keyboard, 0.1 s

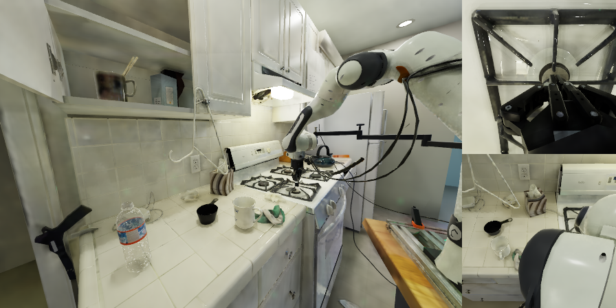R 403 345 898, 3 100 -2, -65 1 -76, 3. Camera 376, 0 15 99, 100 3 0

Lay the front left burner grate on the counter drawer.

> f3 s1
